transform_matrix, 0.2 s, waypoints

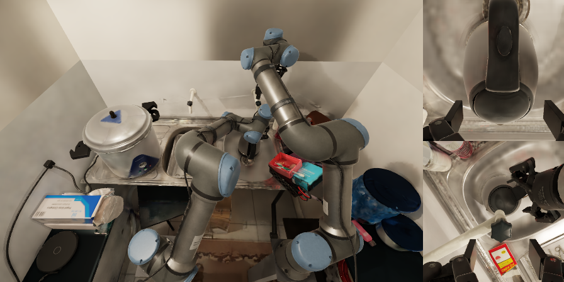R 720 -197 363, 0 -1 -100, -87 49 0, 58. L 657 -196 121, 39 -1 -92, 0 100 -1, 84. Camera -129 42 951, 65 3 -76, 3 -100 -1
right matrix: -0.490 -0.871 -0.004 0.720 -0.871 0.490 -0.006 -0.197 0.007 0.001 -1.000 0.363; gripper: 0.058
left matrix: -0.920 -0.001 0.392 0.657 -0.003 1.000 -0.006 -0.196 -0.392 -0.007 -0.920 0.121; gripper: 0.084

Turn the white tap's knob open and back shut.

right matrix: -0.496 -0.868 0.003 0.720 -0.868 0.496 0.002 -0.197 -0.004 -0.002 -1.000 0.363
left matrix: -0.906 -0.002 0.422 0.687 -0.003 1.000 -0.002 -0.195 -0.422 -0.003 -0.906 0.115; gripper: 0.088
